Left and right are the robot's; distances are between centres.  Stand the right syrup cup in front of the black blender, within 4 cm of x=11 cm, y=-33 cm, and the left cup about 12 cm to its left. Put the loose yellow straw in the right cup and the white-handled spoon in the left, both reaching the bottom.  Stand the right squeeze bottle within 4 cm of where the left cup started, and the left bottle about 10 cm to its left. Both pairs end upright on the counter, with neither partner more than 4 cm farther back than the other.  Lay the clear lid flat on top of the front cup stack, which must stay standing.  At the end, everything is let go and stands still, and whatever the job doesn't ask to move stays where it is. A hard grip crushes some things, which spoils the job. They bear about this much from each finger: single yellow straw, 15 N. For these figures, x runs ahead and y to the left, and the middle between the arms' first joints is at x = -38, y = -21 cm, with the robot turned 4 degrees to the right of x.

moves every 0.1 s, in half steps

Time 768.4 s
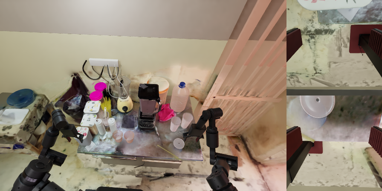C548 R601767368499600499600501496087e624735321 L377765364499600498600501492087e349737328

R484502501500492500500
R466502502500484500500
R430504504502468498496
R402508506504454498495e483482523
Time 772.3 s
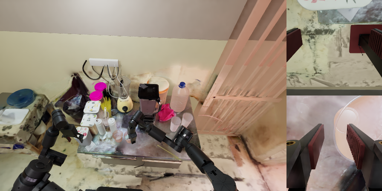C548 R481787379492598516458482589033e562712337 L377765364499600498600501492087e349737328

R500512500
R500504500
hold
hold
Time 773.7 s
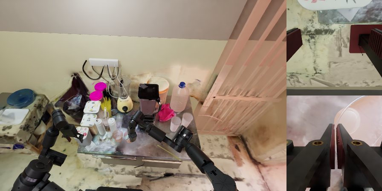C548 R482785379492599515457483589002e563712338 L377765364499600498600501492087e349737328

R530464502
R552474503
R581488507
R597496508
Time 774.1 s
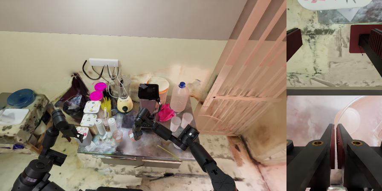C548 R493780379492598516457482589002e574713340 L377765364499600498600501492087e349737328

R603500508
R603502508
R597502508
R591502507
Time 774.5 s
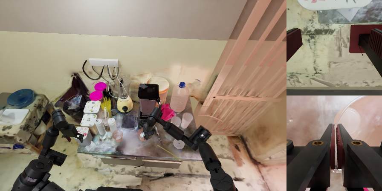C548 R513780381492598516457482589002e591716341 L377765364499600498600501492087e349737328

R566500504
R542500504
R520500503
R506500502
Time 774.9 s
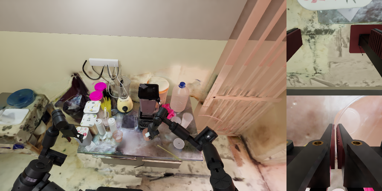C548 R521780381492598516458482589002e599716341 L377765364499600498600501492087e349737328

hold
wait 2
R500512500
R500526500
R500538500
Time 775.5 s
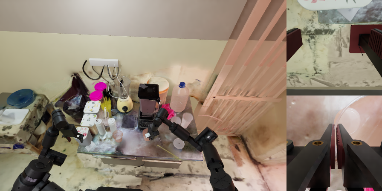C548 R521783381492598516458482589002e600717340 L377765364499600498600501492087e349737328

R502544498
R502532498500500500532
R500516500500500500532
R500506500500500500523
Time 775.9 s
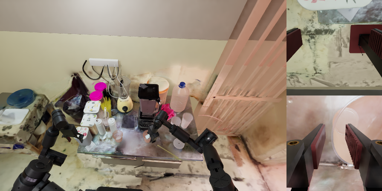C548 R522789381492598516458482589029e601720339 L377765364499600498600501492087e349737328

R500502498500500500505
hold
hold
R500488498
R502476496
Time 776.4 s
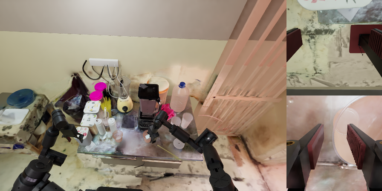C548 R522788381492598516458482589034e601719339 L377765364499600498600501492087e349737328

R506452492500502500505
R507434490498504500505
R521446487496516496500
R537466482496530492500
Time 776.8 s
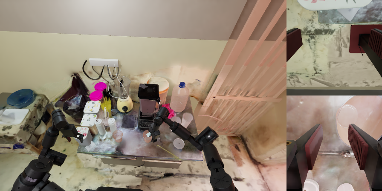C548 R525777378495599514466485593037e600716341 L377765364499600498600501492087e349737328

R553494477491544488500
R563516476489554485500
R567530474489556485496
R566536470487558485500
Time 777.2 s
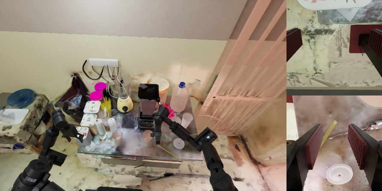C548 R539781373510599506505494600035e599718340 L377765364499600498600501492087e349737328

R566546472487558485494
R566554472487558485500
R561556474487552487500
R553556477489546489500
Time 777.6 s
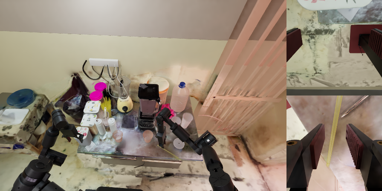C548 R552791368519598491545499589031e600723337 L377765364499600498600501492087e349737328

R535554484494530492500
R518552491496514496500
R506538496498506498495
R502524496
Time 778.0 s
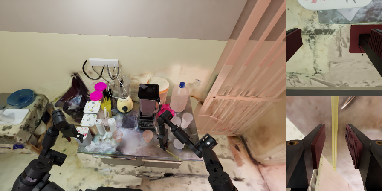C548 R556800366521597486554500584029e600727334 L377765364499600498600501492087e349737328

R500512498
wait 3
R502502500
hold
R502504500
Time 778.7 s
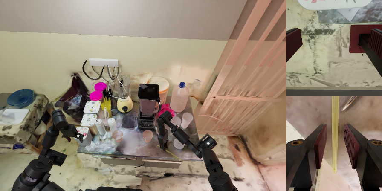C548 R556801366521597486555500584025e600727334 L377765364499600498600501492087e349737328

R502504500
R504504500
R504504498
R502506498
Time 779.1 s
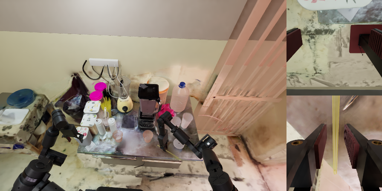C548 R556802366521597486555501584025e601728333 L377765364499600498600501492087e349737328

R500506500
R500506502
R500504500
R500504500
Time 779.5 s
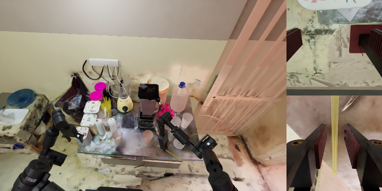C548 R556803366521597486555500584025e601728333 L377765364499600498600501492087e349737328

R502506500
R502506500
R500506500
R500504500
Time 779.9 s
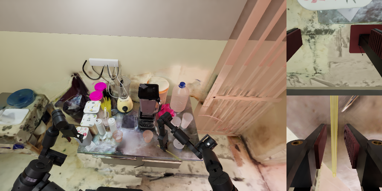C548 R556804366521597486555500584025e601728333 L377765364499600498600501492087e349737328

R500504500
R500506500
R500506500
R502506500
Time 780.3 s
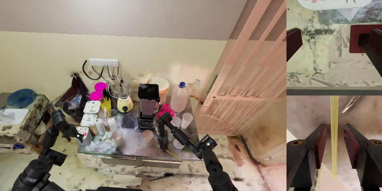C548 R556805366521597486555500584025e601729333 L377765364499600498600501492087e349737328

R500506500
R500500500
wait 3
R500498500500500500484
R500498500500500500484
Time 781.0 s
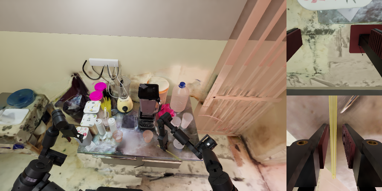C548 R557805366521597486555500584014e601729333 L377765364499600498600501492087e349737328

R500498500500500500490
hold
hold
hold
R500490500
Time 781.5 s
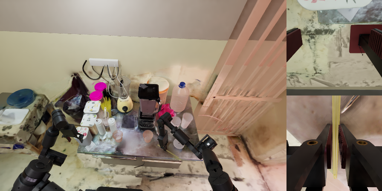C548 R556805366521597486555500584008e601728333 L377765364499600498600501492087e349737328

R500480500
R500458502
R498438502
R483426513507500514500
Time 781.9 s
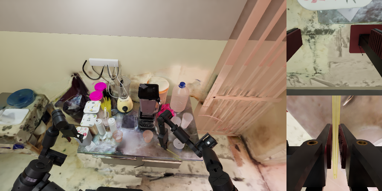C548 R555795366519597486554501584008e601726334 L377765364499600498600501492087e349737328

R469420524512502527500
R454414539518502541500
R441412548525502551500
R437410552527504557500
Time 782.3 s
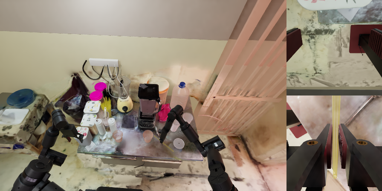C548 R544777374488599501554506584008e610727333 L377765364499600498600501492087e349737328

R435410552525504559500
R435410552525504557500
R435412552525504557500
R435422550525504557500
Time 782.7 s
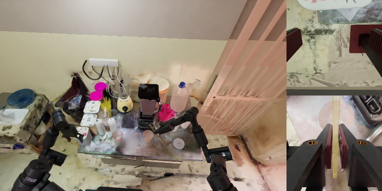C548 R530758385448583520552512585008e618734324 L377765364499600498600501492087e349737328

R437430550525504557500
R441450546523504555500
R442468543521506553500
R460486530512504539500
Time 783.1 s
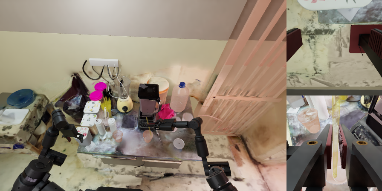C548 R516748394422554533547516587008e615747309 L377765364499600498600501492087e349737328

R475494519505504526500
R488498507503502512500
hold
hold
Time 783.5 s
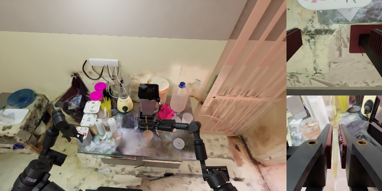C548 R514747396418546535547518587008e612751304 L377765364499600498600501492087e349737328

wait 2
R500510500
R500520500
R500544500
R500562500
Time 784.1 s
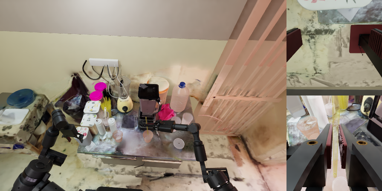C548 R514753397418546535547517587008e612752300 L377765364499600498600501492087e349737328

R500574500
R498580500
R498574498
R500570498
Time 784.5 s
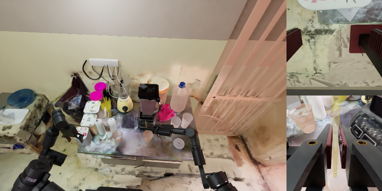C548 R514768397418546535547517587008e610755294 L377765364499600498600501492087e349737328

R500552498
R500538498
R500524500498500500518
R500512500498500500518
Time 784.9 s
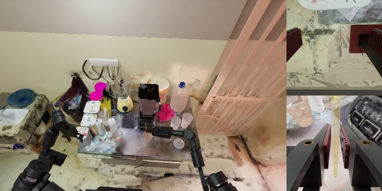C548 R515775397419547535547518586018e609756291 L377765364499600498600501492087e349737328

R500504500500500500513
hold
hold
hold
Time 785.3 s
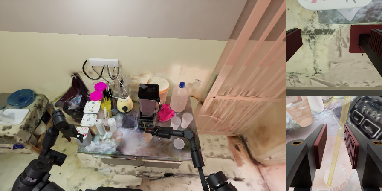C548 R515775397419547535547518586025e609756291 L377765364499600498600501492087e349737328

R508496496500500500505
R518490491500500500505
R541480484500502498514
R561474480498502498512
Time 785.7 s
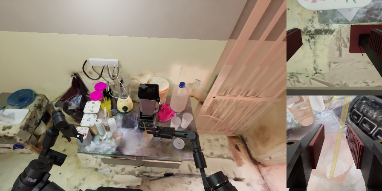C548 R520773394419547535548519586035e613756289 L377765364499600498600501492087e349737328

R581492485491510488514
R596512490487520481508
R604532498482528471507
R614548503476534465500
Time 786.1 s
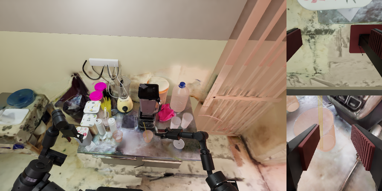C548 R537776392430560539561522576045e621754287 L377765364499600498600501492087e349737328

R617550507476534461505
R615548507474534461500
R617548509474534461505
R615546509474534463500
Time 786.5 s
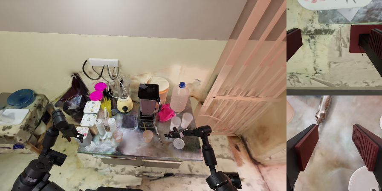C548 R564787393464585538586514549050e626749296 L377765364499600498600501492087e349737328

R609546508476532465500
R603546508476532467500
R573546508483524475500
R547546509489514483500
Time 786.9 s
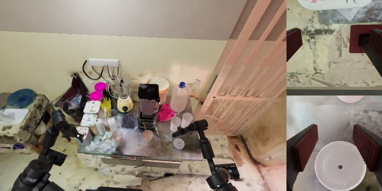C548 R583798395490595529596501529050e626745305 L377765364499600498600501492087e349737328

R520534507494506492500
R506524504
R500510504
hold
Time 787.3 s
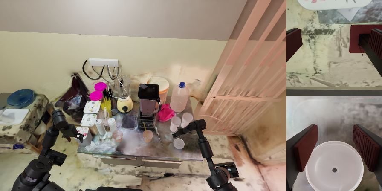C548 R585802396493596527596499528050e625745306 L377765364499600498600501492087e349737328

hold
hold
R498504500
R498508500
R500512494
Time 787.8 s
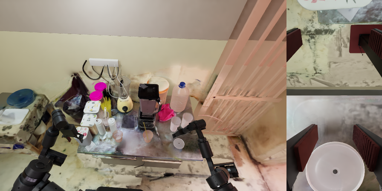C548 R584803396493596527596499528050e625745305 L377765364499600498600501492087e349737328

R501514488
R508512467496500500500
R515506451492500498500
R518502439488500497500
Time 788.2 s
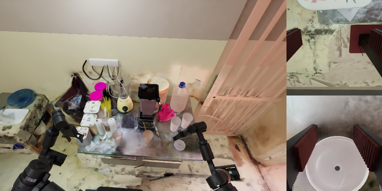C548 R586805388493597523596500528050e627747302 L377765364499600498600501492087e349737328

R520502429486500495500
R522502427486500495500
R522502427486500495500
R522502431486500497500
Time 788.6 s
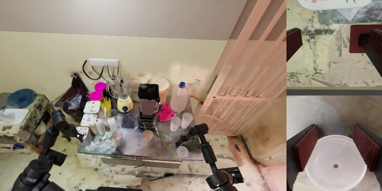C548 R590805373496599513596500528050e630746298 L377765364499600498600501492087e349737328

R520502433486500497500
R515500451490500497500
R510500469494500498500e518492495
R505490486e516488505
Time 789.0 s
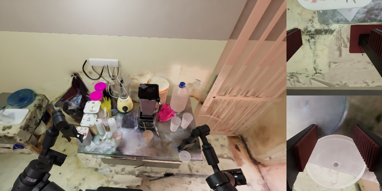C548 R593805364498600506596500527050e633746296 L377765364499600498600501492087e349737328

R502480498
R504468496502506508500
R506460492505512518500
R513472479510524531500
